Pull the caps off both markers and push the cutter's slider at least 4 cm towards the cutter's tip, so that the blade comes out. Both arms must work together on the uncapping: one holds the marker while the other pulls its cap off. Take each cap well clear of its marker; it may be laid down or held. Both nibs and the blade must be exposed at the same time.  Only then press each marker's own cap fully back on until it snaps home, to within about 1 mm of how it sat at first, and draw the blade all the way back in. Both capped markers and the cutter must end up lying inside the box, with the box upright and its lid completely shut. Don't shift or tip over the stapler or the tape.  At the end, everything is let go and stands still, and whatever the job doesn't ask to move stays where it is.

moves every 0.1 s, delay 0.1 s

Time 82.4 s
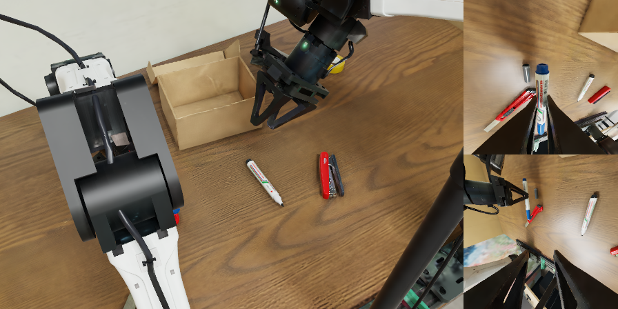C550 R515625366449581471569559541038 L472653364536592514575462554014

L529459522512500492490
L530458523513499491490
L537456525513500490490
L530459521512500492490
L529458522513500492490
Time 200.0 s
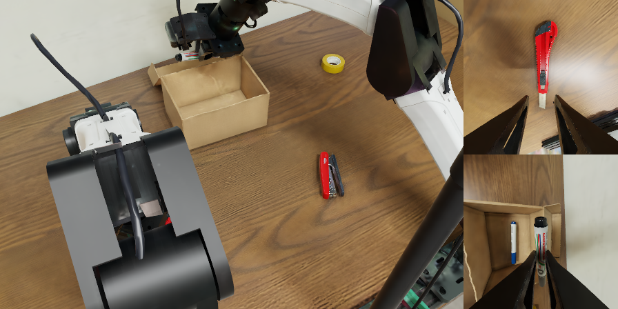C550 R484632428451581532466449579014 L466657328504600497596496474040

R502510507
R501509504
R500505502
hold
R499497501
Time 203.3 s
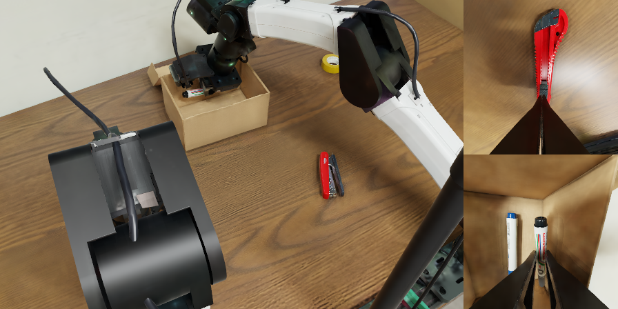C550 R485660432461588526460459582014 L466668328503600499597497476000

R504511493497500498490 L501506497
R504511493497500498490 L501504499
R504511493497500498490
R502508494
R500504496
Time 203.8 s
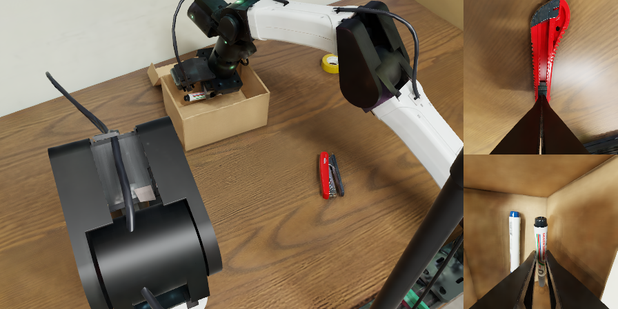C550 R486662431463590524460461583014 L467669327504600497597496476000

R499501497
R499500498
R499500498
R499500498
R499500498
R498498499
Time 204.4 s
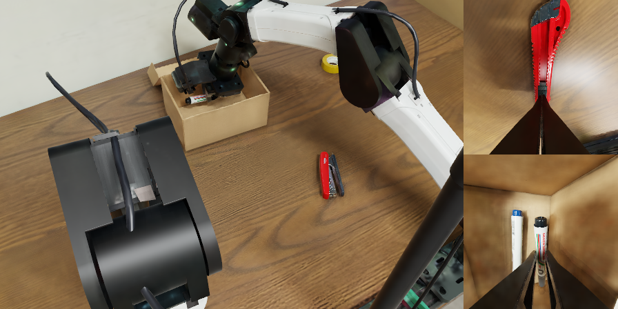C550 R486663430463590524459462583014 L467669327504600497597496476000

R498497499
R498497500
R499497500
R499497501
R499497501
R499497500
R499497501
R499497501
R499497501
R499498501
R499497501
R499498501500500500519 L501505496498500499500
R499498501500500500519 L503511492496500498500
R500499500500500500514 L506516486494500497500
R502503499 L508520480491500496500
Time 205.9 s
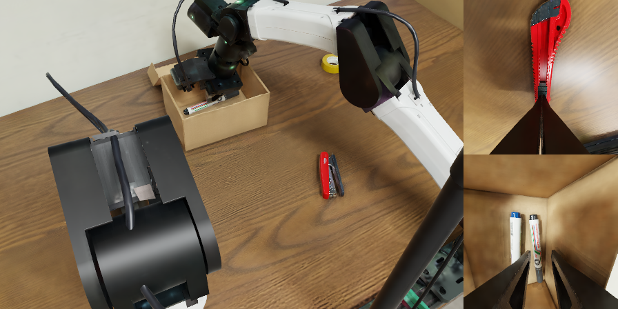C550 R486662431462589524460460583032 L467670327504600497597496476000

R502489498501500501500 L509522477490500496500
R502474499502500503500 L511525475489500496500
R502460499504500504500 L512527472488500495500
R501457499504500505500 L511525473488500495500
R502447501504500507500 L514523485492500494500
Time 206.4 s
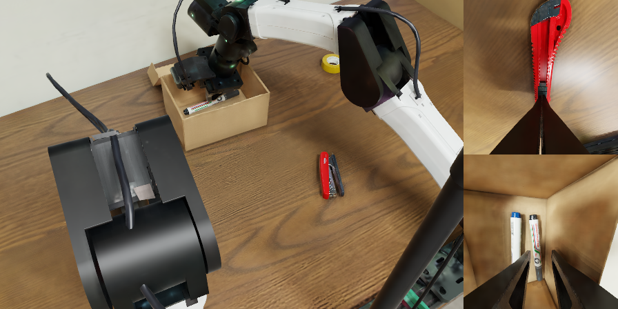C550 R485657431461588525461459582032 L467670327504600497597496476000

R505445502503500509500 L517521497495501493500
R507447504502500509500 L519520503496501492500
R515447511499501512487 L520522506495501492500
R521448517496501515487 L520522507495501493500
R518456515497500514494 L519522503495501493500
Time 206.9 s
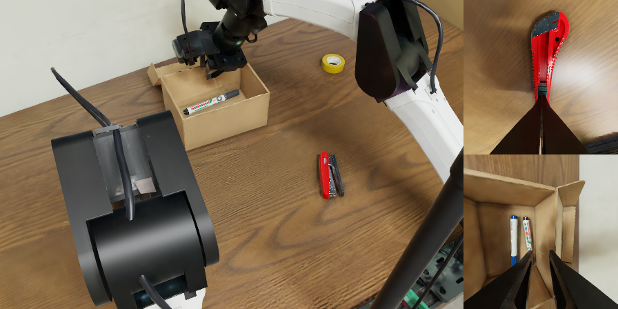C550 R488644433452584524466456583020 L468670331504600497597496476000

R521459518495500516481 L519523502494501493500
R523462518493499519481 L519524503494501493500
R519467514494498517500 L518524501494501493500
R523472517493498518500 L518525501494500493500
R524475518492497520500 L519525502493500493500
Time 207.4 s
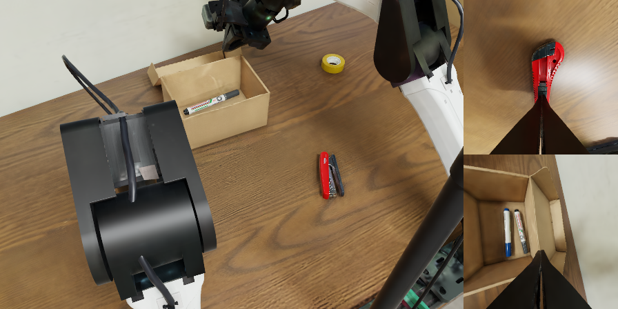C550 R499638443439577517477462589000 L469670336504600497597496476000

R518478513494497517500 L518525500493500493500
R521488516493497518500 L518526501493500493500
R520498517491497520500 L518527502493501494500
R515504511492496516500 L517528499493500494500
R515523509488497516500 L517528500493500494500
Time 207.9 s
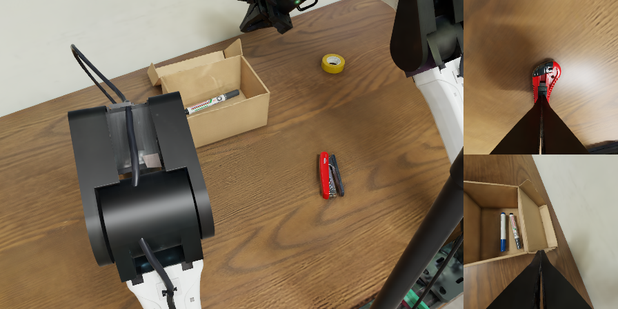C550 R508633451424564512486465592000 L470670341504600497597496476000

R512536506485497517500 L518529501492500494500
R509547500480498518500 L511522499493500496500
R500500500500500500500 L500500500500500500500
R500500500500500500500 L500500500
R498487505506500501500 L501500499
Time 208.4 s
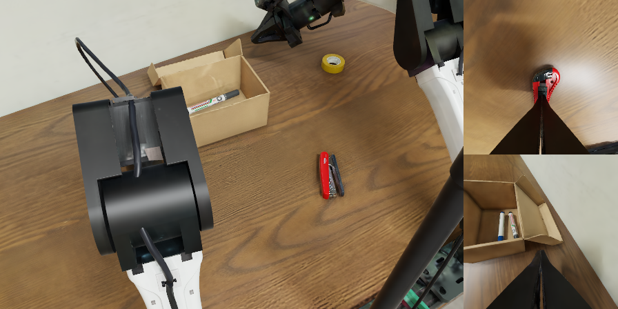C550 R513644455416554506491475596000 L471670343504600496597495477000

R498488504505499502500 L501499499
R499491500503499501500
R499490500503499501500 L501498499
R499491500503499501500 L501497499
R499491500503499501500 L501497499
R502500499498499506500 L499483496501500500514
R506510498493499511500 L498468492501500500513
R505524493486499514500 L498465491502501501538
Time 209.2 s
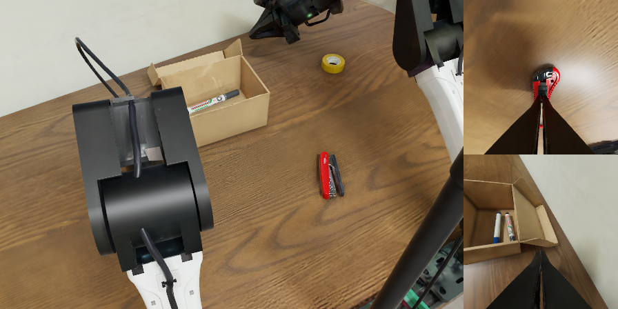C550 R511643456413548507490470595000 L471668340505600492597493477013

R507532493482500513500 L495467498506501502529
R506529493483500510500 L493475502506501502514
R504534492482500508500 L494482498504501501500
R503538492482500507500 L495485497503501501500
R504539492483500506500 L495485497503501501500
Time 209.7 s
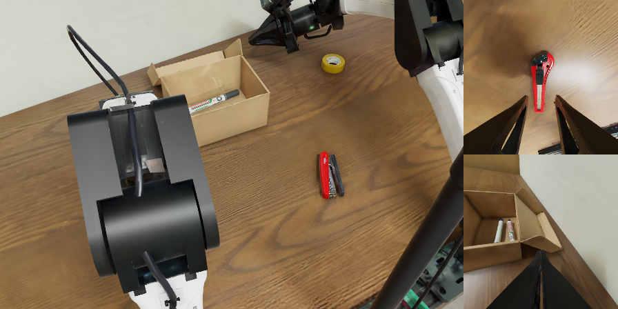C550 R511648456406535502494478597000 L471662339504600495597495477042

R506537493484500504500 L496486496503501501500
R506530494486501502500 L496488496
R506527495488501502500 L497490496
R505527496489501502500 L498491496
R506530495489501502500 L498492496
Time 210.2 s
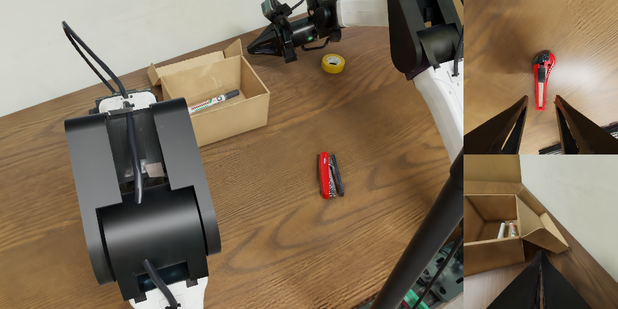C550 R510652456404529499494485599000 L470661339504600497597496477042

R506534495488501502500 L498492496
R507534494487501502500 L498492496
R507530495488501500500 L499494496
R507526495489501499500 L500497497
R507522496492501499500 L500499498
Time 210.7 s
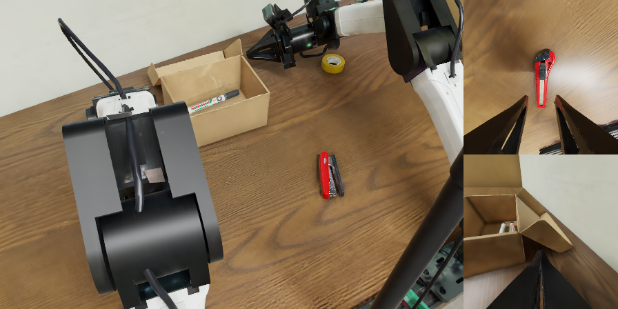C550 R510656455403526497495490599000 L470659339503600498597496476042

R507521496492501499500
R507521496493501499500
R507522496493501499500
R506520497494501499500
R504514498496500499500
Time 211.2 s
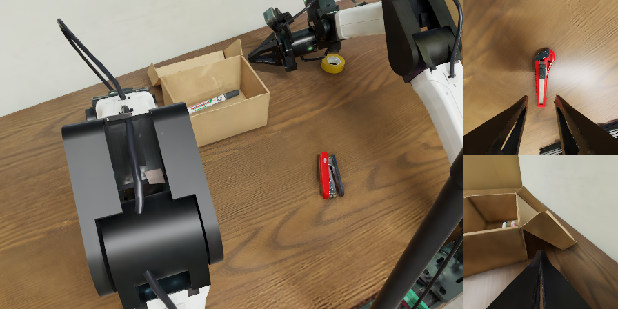C550 R512660454404526497495495600000 L470659338503600498597496476042

R501505499
hold
R499496500
R499496501
R499497501
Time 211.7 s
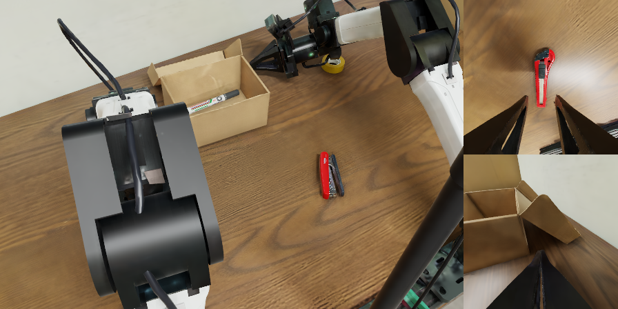C550 R512662454404527496495498600000 L470659338503600498597496476042

R499496501
R499496502
R499496502
R499496502
R499497501
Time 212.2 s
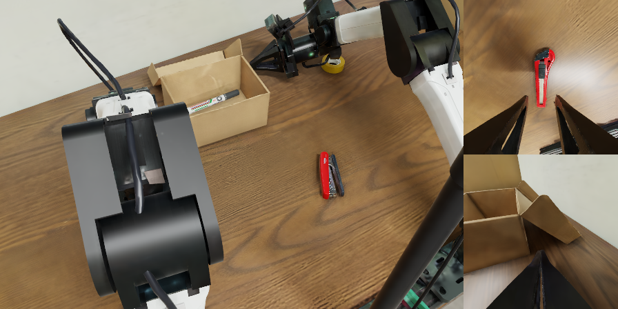C550 R512662454404527496495497600000 L470659338503600498597496476042

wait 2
L499508500
L499517499499500500500
L499524497
L500526497
L501527496497500498500
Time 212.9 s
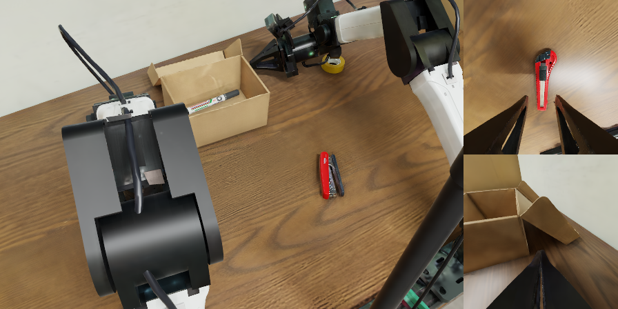C550 R512662454404527496495497600000 L469662339503600500597497476042

L501525495496500498500
L501522496496500499500
L501520497497500499500
L502520496497500499500
L502520496496500499500
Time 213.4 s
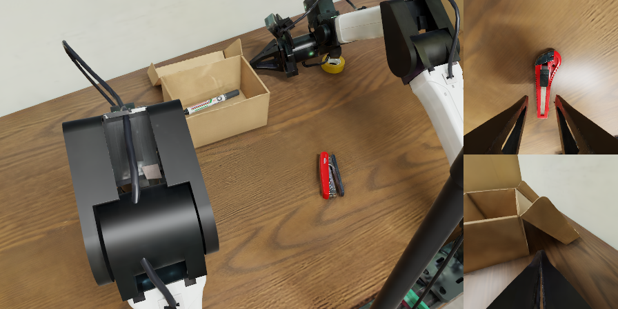C550 R512662454404527496495497600000 L469667338503600500597497476042

L502520496496500499500
L502520496497500499500
L502516496497500499500
L502514495497500499500
L502512496497500499500
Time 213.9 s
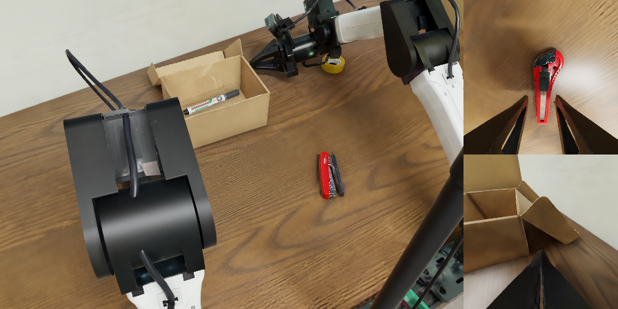C550 R512662454404527496495497600000 L469669338503600499597497476042

L502512496497500499500
L502511497497500499500
L502511497497500499500
L502509497
L501506498
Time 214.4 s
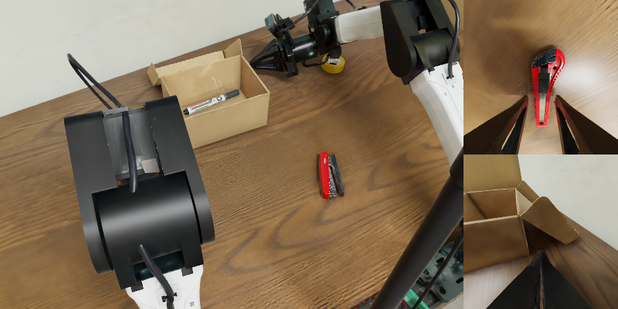C550 R512662454404527496495497600000 L469672337504600497597496477042

L501503500
hold
hold
hold
hold
L501500500500501500460
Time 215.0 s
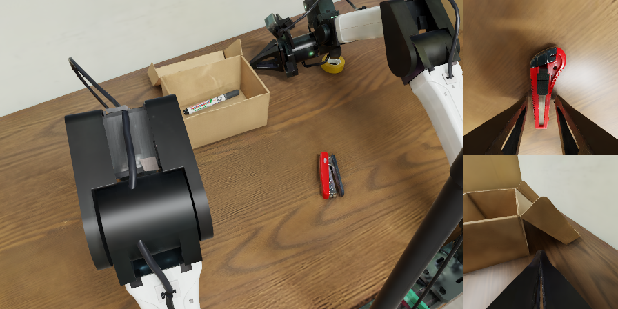C550 R512662454404527496495497600000 L469672337504600496597495477042

L500500500500501500460
L500500500500500500476
L500500500500500500476
L500500500500500500476
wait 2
L502479508503501500490
L504458516505502499490
L505442533511503499490
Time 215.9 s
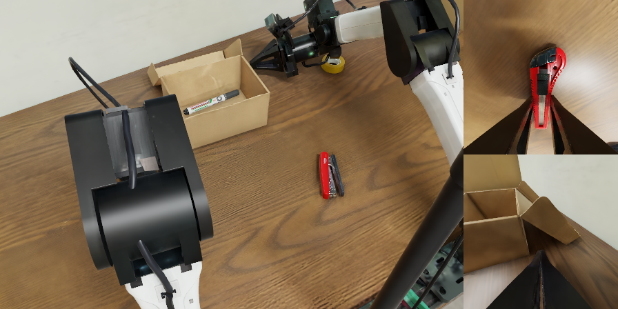C550 R512662454404527496495497600000 L470671335505600492597493477025

L507432554520505500490
L512433563523506498490
L516438562522507497490
L518443564521507496490
L520447564520507495490
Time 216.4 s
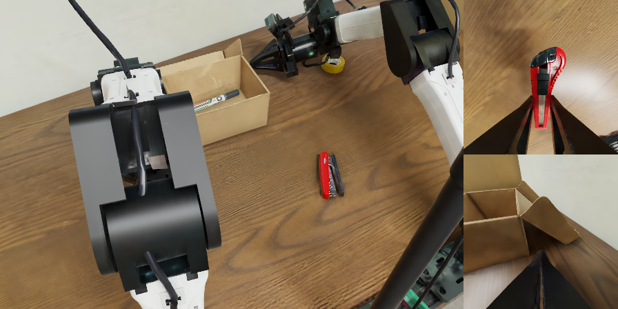C550 R512662454404527496495497600000 L472650357504599515595500470025

L520459557516506495490
L519469548513505495490
L518473543511505495490
L514477532509503496490
L514477533510503496490
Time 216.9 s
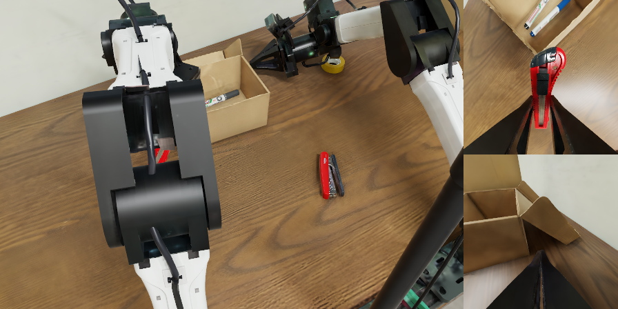C550 R512662454404527496495497600000 L476640376508595531593503464025

L515476538511504496490
L516474545512504496490
L515477536510504496490
L515479536511504496490
L515479540512504496490
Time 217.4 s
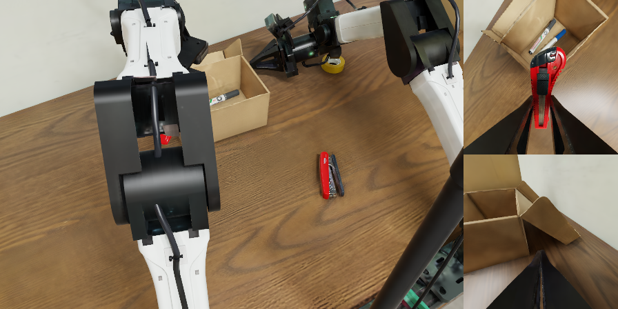C550 R512662454404527496495497600000 L479636389511591539592505461025

L517478547513504496490
L516481535510504496490
L516484534510504496490
L515485534511504496490
L515485536511504496490
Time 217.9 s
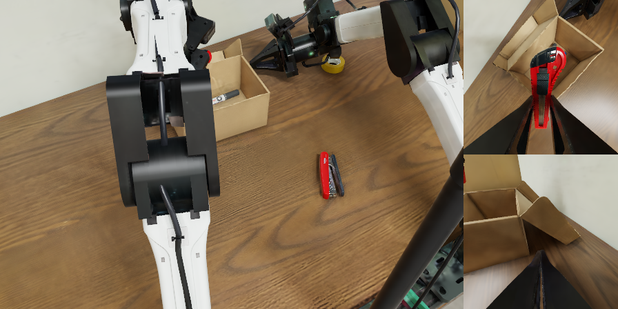C550 R512662454404527496495497600000 L482634403514586549590509458025

L515487530509504496490
L513487522507503496490
L512486519507503496490
L511486518507503497490
L511487518507503497490
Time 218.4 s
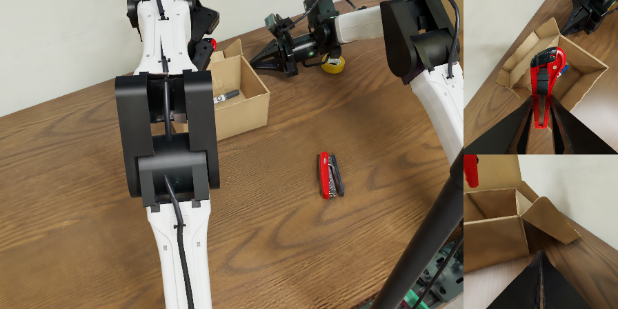C550 R512662454404527496495497600000 L484635411517583553590510457025

L512488516506503497490
L512488515506502497490
L511487515507502497490
L511487514506502497490
L510487512505502497490
